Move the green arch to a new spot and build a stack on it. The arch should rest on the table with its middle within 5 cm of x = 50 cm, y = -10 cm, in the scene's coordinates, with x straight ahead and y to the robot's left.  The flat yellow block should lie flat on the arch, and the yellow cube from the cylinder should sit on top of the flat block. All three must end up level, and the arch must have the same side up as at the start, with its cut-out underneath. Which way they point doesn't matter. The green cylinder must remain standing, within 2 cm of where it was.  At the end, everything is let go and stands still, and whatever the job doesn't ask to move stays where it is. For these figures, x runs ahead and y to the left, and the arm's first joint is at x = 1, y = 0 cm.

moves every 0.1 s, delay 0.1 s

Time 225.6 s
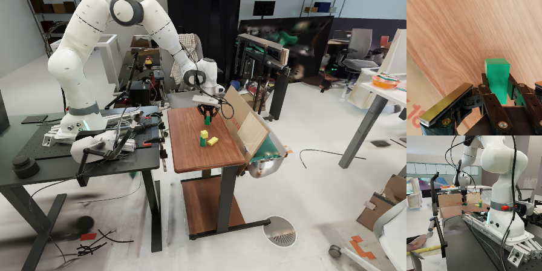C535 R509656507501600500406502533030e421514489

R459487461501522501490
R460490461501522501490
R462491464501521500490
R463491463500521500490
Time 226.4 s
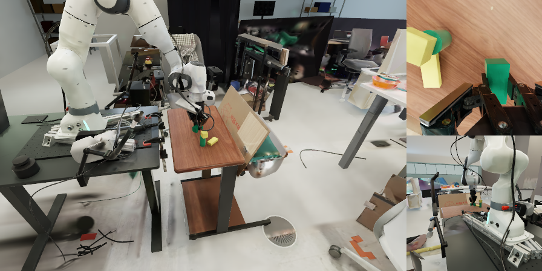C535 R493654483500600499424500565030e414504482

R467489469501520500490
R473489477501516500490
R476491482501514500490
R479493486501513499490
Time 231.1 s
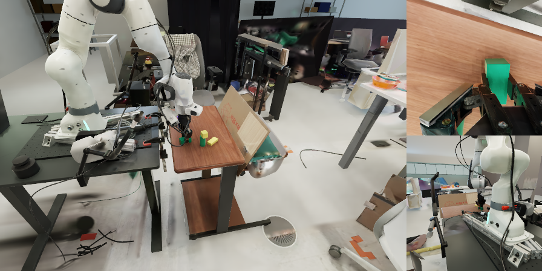C535 R478662466498600499452500588030e414504477

R504502499
R502501499
hold
hold
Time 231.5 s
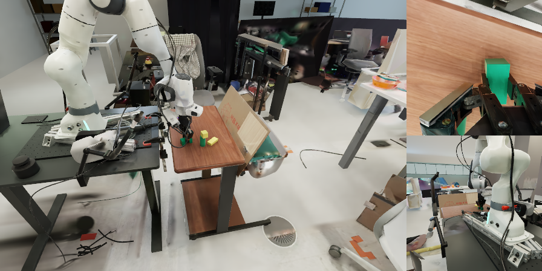C535 R479663465500600500451500587030e415504476

hold
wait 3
R499499500500500500528
R499499500500500500528
R499499500500500500528
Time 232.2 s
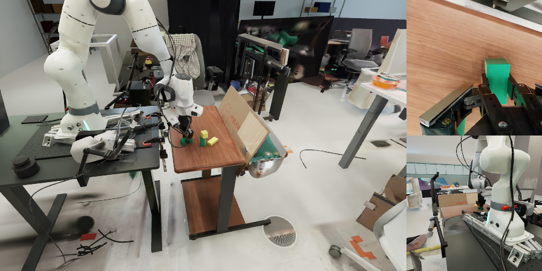C535 R479663465500600500451500587033e415504476

R499499500500500500520
R499499500500500500511
hold
R499485500
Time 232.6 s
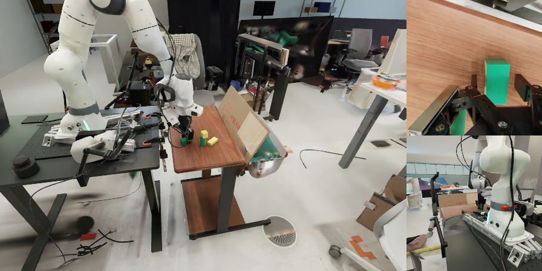C535 R479663465500600500451500587057e415504476

R499472500
R505466513500497500500
R507465526500494501500
R508468535499491502500
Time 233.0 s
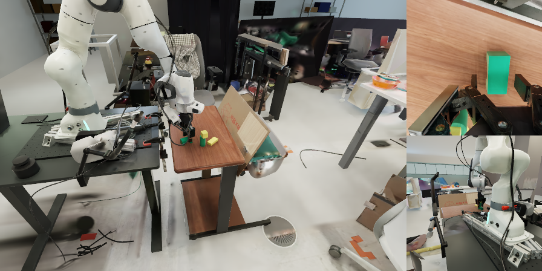C535 R482658466502600501450500587057e412502477

R515473535499490502500
R522476531498491502500
R526479525498492502500
R533483515498492503500
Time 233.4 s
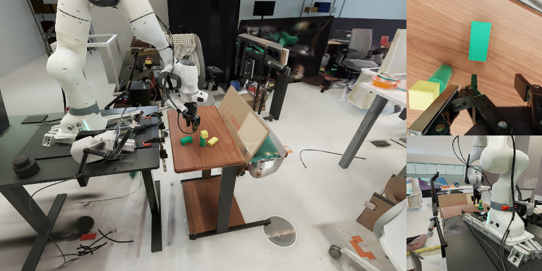C535 R487650478502600502441500581057e409499480

R539486507498491503500
R541490501497491503500
R544499491497489503500
R544505483497489503500
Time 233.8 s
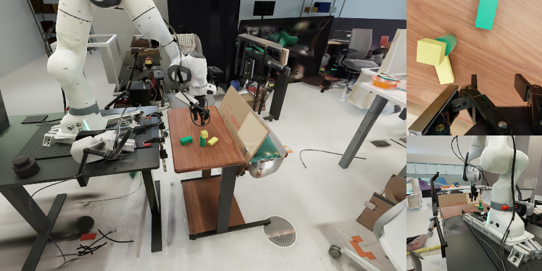C535 R498644483502600502434500575057e410500481

R542510478497490503500
R532510481497492503500
R526511483498493503500
R521511485498493503500
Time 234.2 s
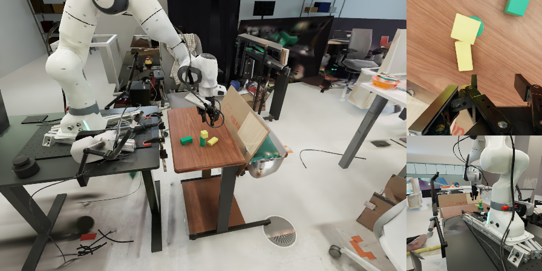C535 R509645478502600502428500570057e416505479

R518510485498494503500
R516509486498494503500
R513508487498495502500
R511507489498496502500
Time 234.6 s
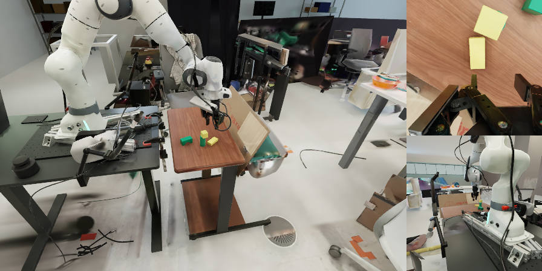C535 R514647475502600502425500566057e419509478

R509506490498496503500
R508505490497496503500
R508505490497496503500
R507505491498497502500
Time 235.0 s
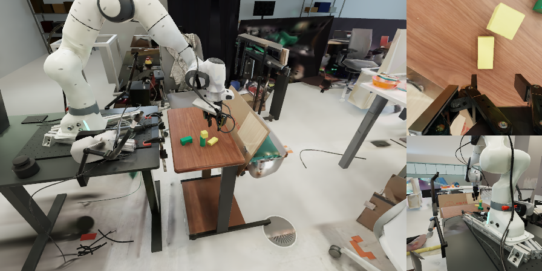C535 R517648473502600502423500564057e421511477

R505505492498497503500
R503504494498498503500
R501503495498498503500
R501503496498499502500
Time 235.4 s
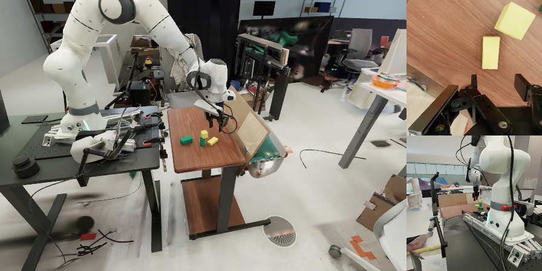C535 R518648472502600502422501563057e422512476

R500503496498499502500
R500503496498499502500
R500503496498499502500
R500502498
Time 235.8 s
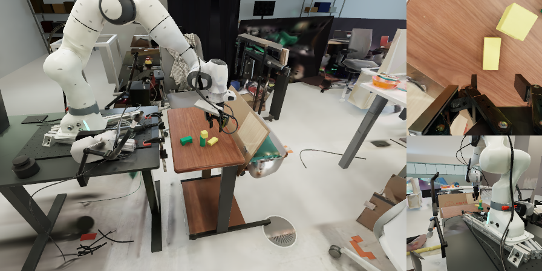C535 R518648471501600501421500561057e422513476

hold
hold
hold
hold
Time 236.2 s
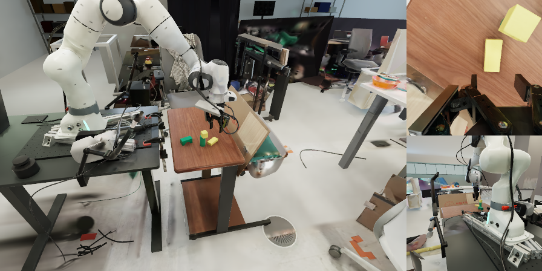C535 R519649471500600500421500561057e423514476

hold
hold
R497511499500501500500
R496520498500502500500
R496522498
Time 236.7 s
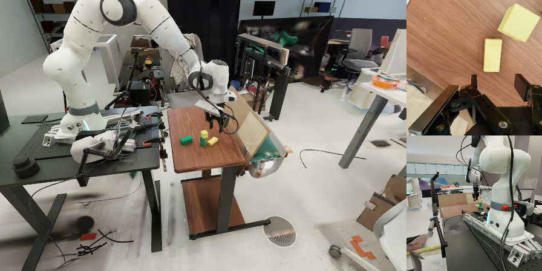C535 R518650471500600500421500562057e423514476

R497524498
R500523498500502498500
R501520498501502498500
R502517499501502498500
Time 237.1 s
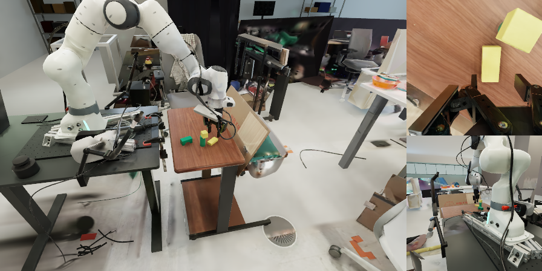C535 R516656470498600499422499563057e425517476

R504514500501502498500
R505512500501502497500
R506511501501501497500
R505510501501501497500
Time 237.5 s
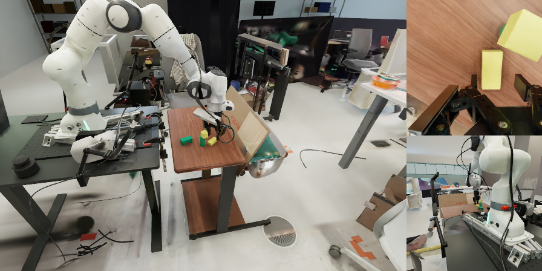C535 R515661470498600499423499564057e427519476

R505509501
R505508501
R505506501
R505504501
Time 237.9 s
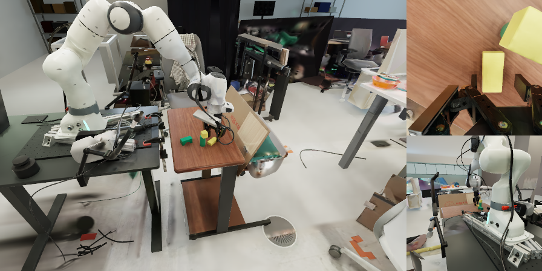C535 R515663470498600499423499564057e428521476

R505503501
R505502501
R504501501
R502501501
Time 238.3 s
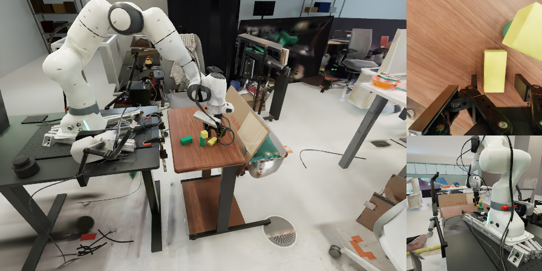C535 R516663470499600499423500564057e428521476

hold
hold
hold
hold
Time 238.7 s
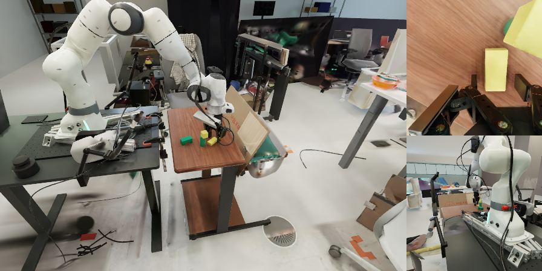C535 R517664470500600500424500565057e428521476

R499500500500499500460
R499500500500499500460
R499500500500499500460
R499500500500499500460
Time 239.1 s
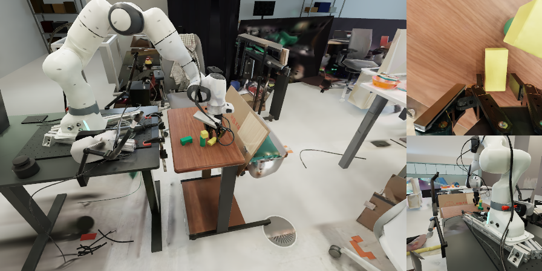C535 R517664470500600500424500565039e428521476

R499500500500499500465
R499500500500500500472
R499500500500500500472
R499493500500500500472
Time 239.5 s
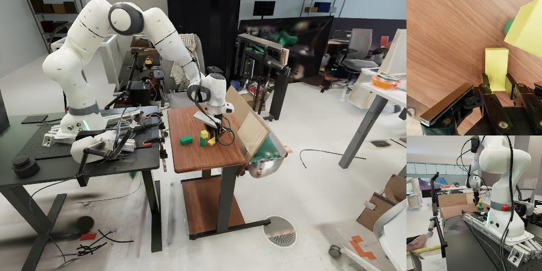C535 R517664470500600500423500564028e428521476

R499485500
R492480512500503500490
R485476525500506500490
R479476531500508501490
R469475533499511501490
R461474530499512501490
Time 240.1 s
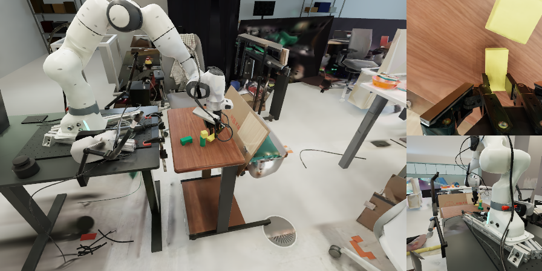C535 R515660476501600501426500567028e426518478

R459475522499512501490
R454474509499512501490
R450473498498513500490
R451475491498512500490
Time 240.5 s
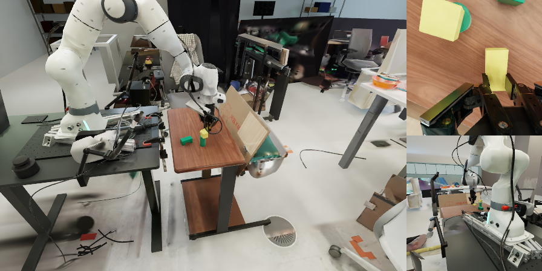C535 R506656483500600501432499573028e420511481

R450477483499512500490
R452479479499512500490
R456481478499511500490
R467484484499509500490
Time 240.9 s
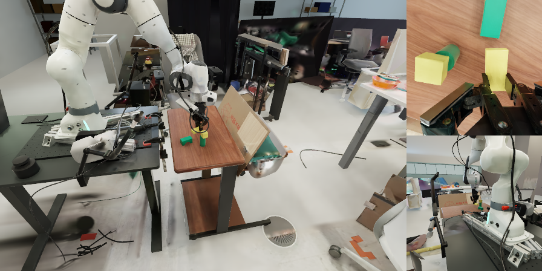C535 R495652478500600500439500580028e414503480

R473486486500508500490
R479488487500507500490
R481490487500507500490
R483490487500507500490
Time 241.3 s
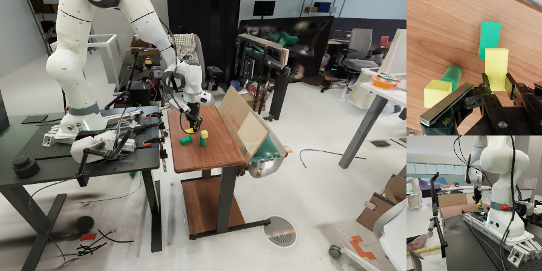C535 R488650473500600500444500583028e410500478

R485491489500506500490
R487491490500506500490
R489491491500505500490
R489491492500505499490
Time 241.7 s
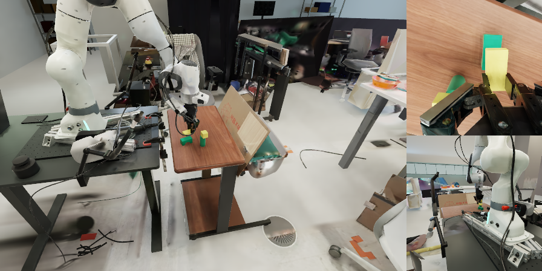C535 R485650469499600500447500585028e408498477

R489491492500505499490
R490491494500505500490
R492491496500504500490
R494491499500503500490
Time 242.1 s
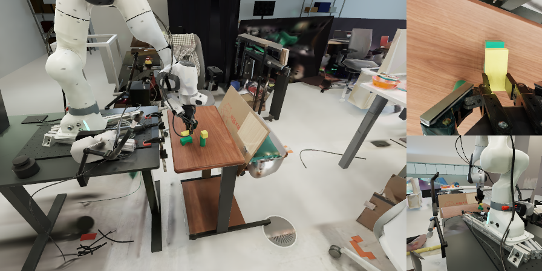C535 R484649467500600500449500586028e408498477

R494492500500503500490
R494492500500503500490
R494493500500503500490
R495493500
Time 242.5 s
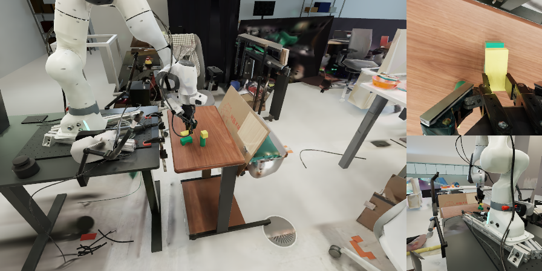C535 R483649467500600500450500586028e407497476

R496495500
R498497500
hold
hold
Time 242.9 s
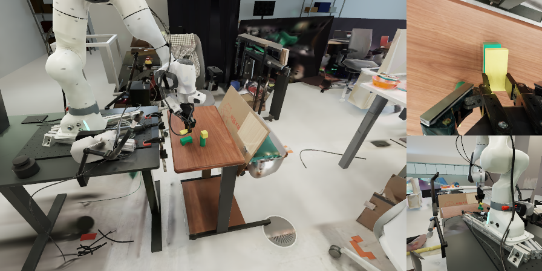C535 R482647467500600500452500587028e405496476

hold
hold
R500508500
R500514500
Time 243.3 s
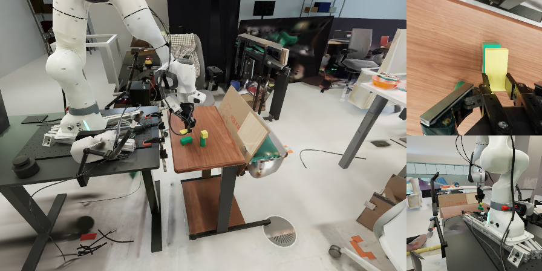C535 R482647467500600500451500587028e405496476

R500518499
R501519500
R503519500
R505518501
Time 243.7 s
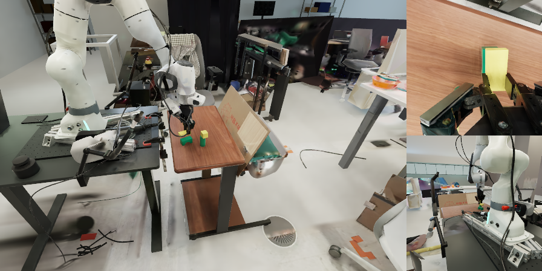C535 R481650467499600499451500587028e406497476

R506517501
R507516501
R508516501
R508515500
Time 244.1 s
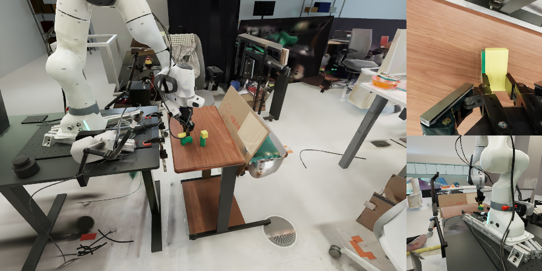C535 R480653467499600498450501587028e408498477

R509513500
R509510500
R510508500
R510507501
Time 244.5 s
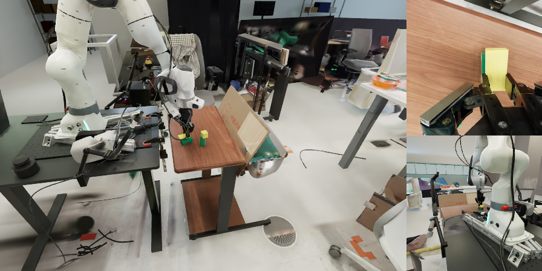C535 R480655467498600498450501587028e409499477

R510507501
R510507501
R508507500
R505506500
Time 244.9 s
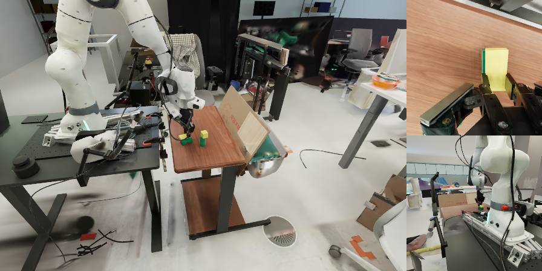C535 R481655467499600499452501587028e410500477

R503503500
hold
hold
hold
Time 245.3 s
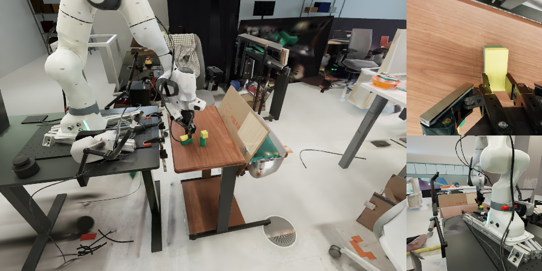C535 R482656467500600500451500587028e412501477

hold
hold
R499500500500500500529
R499499500500500500529
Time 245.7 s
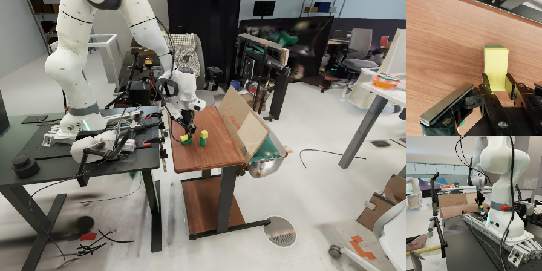C535 R482656467500600500451500587028e412501477

R499499500500500500529
R499499500500500500521
R499499500500500500512
hold
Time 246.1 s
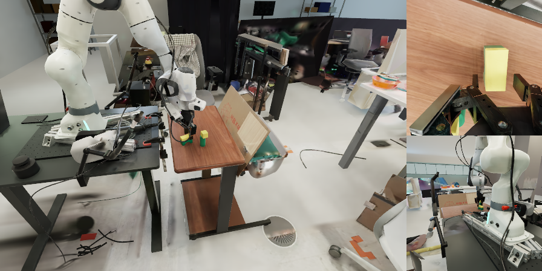C535 R482656467500600500451500587056e412501477

R499490500
R499481500
R503458498500501500500
R507436496500502500500
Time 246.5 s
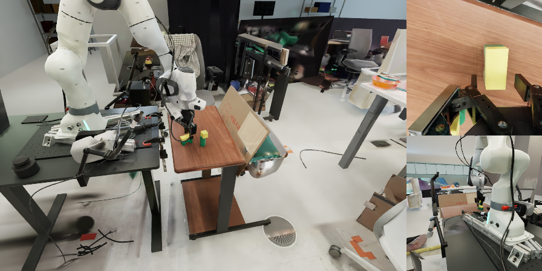C535 R483655467501600500451500587058e410500476

R521428490500503501500
R534428485500504501500
R535450483499504502500
R529474484498504503500
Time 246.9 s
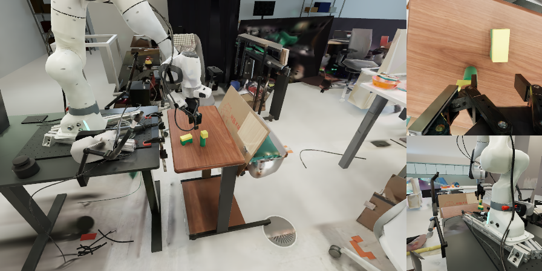C535 R491637465502600502452499588058e403494475

R521493486497503503500
R515503488497503503500
R513506488497503503500
R511505489497503504500
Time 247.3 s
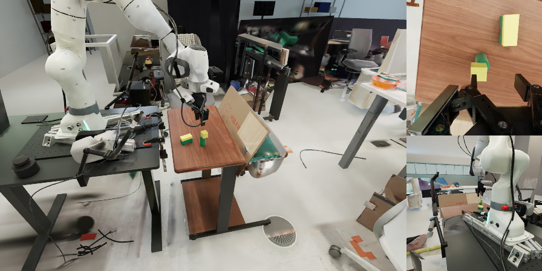C535 R498632462503600502454499589058e404495474

R511503491498503503500
R511501492498502503500
R510500492498502503500
R509500493498502503500
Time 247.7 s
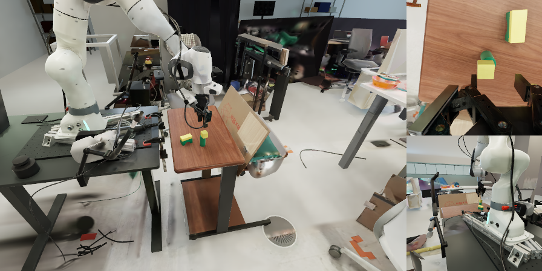C535 R501633460502600501454500589058e407497474

R506500494498502503500
R504500495498502503500
R501500496498502503500
R500500496498502502500
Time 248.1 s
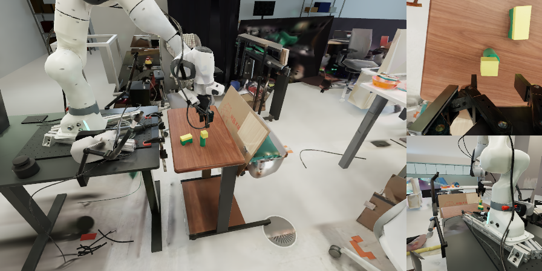C535 R503633460502600501454500589058e408498474

R500500496498502502500
R500499496498502502500
R500499496498502502500
R500499496
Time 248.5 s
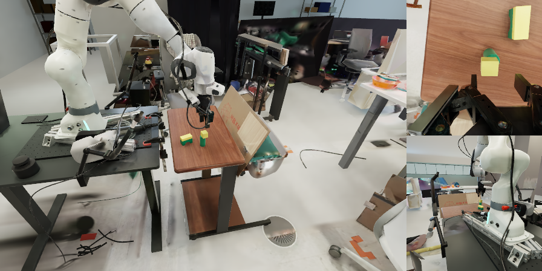C535 R503633460501600501455500589058e408498474

R500500497
R500500498
R499501499
hold
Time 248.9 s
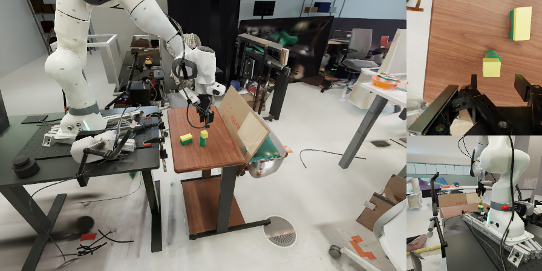C535 R503633459500600500456500590058e409498474

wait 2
R499510500
R499519501
R499521501
R501523501
R503521502
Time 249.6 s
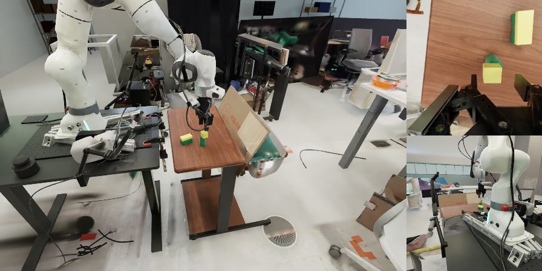C535 R502637458498600499456500590058e410500474

R504519503
R505516504502501498500
R506513504502501497500
R507511504503501497500
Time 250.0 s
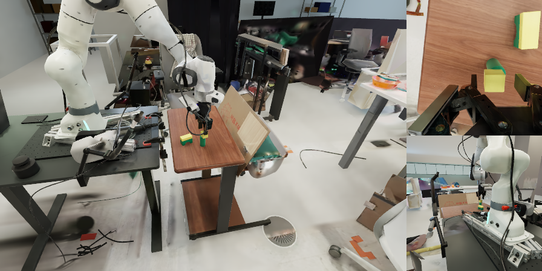C535 R501643458497600498456501590058e413502475

R506511504503501497500
R506509505503501497500
R506508505502501497500
R506508505502500497500
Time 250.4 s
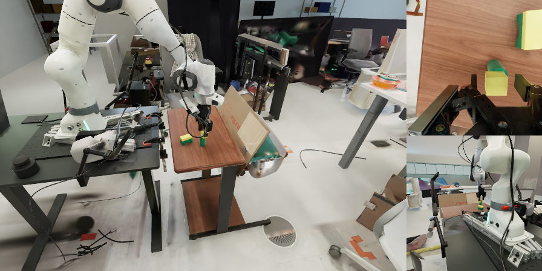C535 R501645458498600498456501590058e414504475

R506506505503500497500
R505504505503501497500
R505503504503501497500
R505502504502500497500
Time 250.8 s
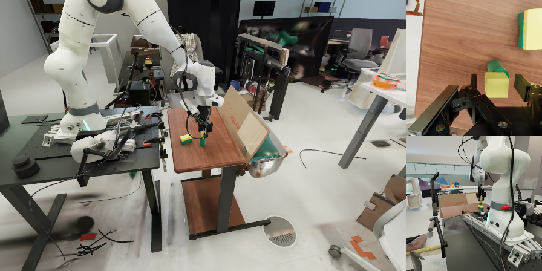C535 R501647458498600498456501590058e415504475

R505501504502500497500
R505501505502500497500
R503502504502500498500
R502501502
